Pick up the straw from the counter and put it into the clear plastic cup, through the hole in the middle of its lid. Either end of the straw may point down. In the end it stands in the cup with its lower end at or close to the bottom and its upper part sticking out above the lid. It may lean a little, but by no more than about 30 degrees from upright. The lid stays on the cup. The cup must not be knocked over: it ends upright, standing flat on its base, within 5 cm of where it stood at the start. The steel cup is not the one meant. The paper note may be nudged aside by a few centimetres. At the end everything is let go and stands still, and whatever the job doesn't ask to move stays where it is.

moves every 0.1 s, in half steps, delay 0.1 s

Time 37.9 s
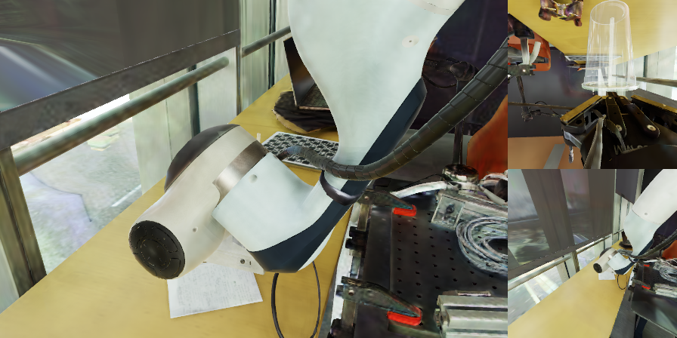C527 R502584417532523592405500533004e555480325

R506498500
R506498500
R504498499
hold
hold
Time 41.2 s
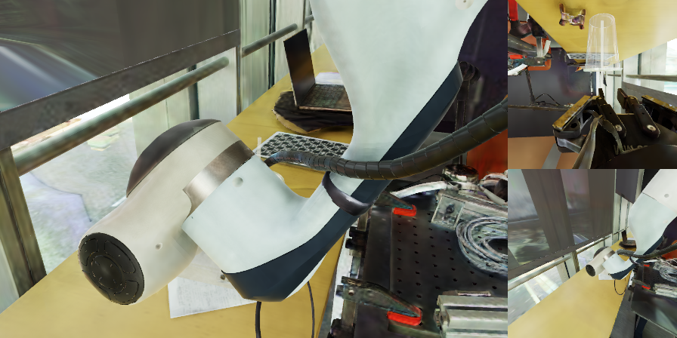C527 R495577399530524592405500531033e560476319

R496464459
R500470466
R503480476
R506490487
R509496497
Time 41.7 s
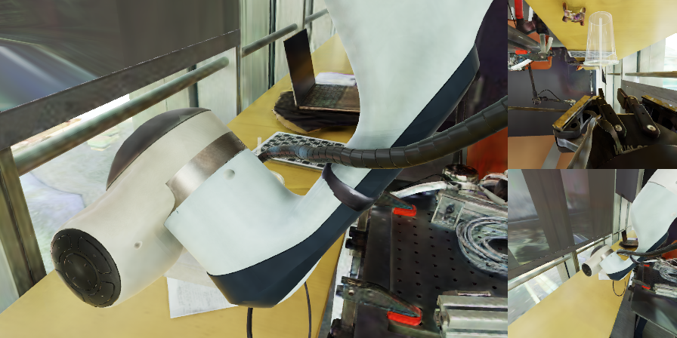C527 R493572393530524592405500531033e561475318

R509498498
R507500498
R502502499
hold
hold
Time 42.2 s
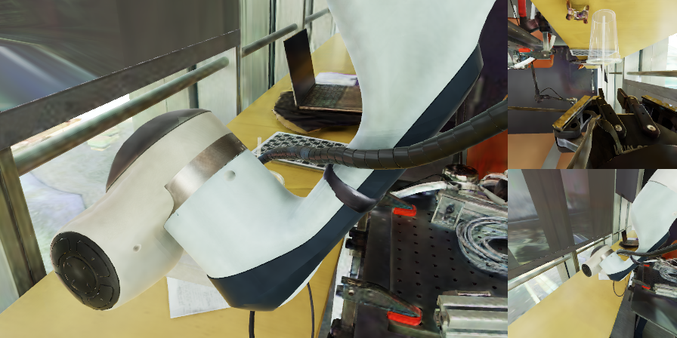C527 R494571393532523592405500533033e561475318

R498504501
R498502501
R499502502
hold
hold
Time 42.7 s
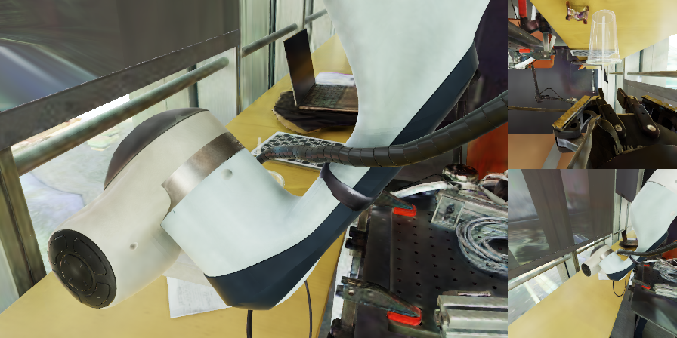C527 R494571393532523592406500533033e561475319

hold
hold
hold
hold
hold
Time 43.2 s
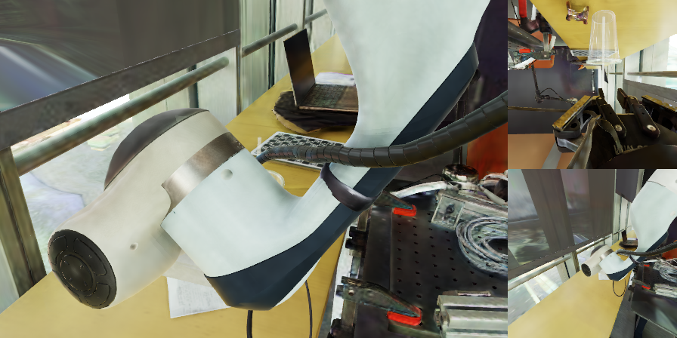C527 R494571393532523592406500533033e561475319

hold
hold
hold
hold
hold
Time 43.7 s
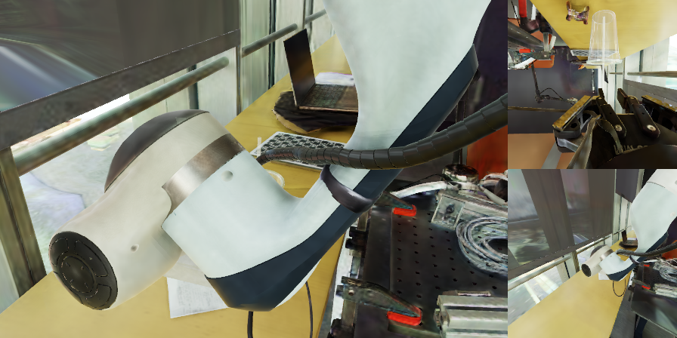C527 R494572393532523592406501533033e561475319

done
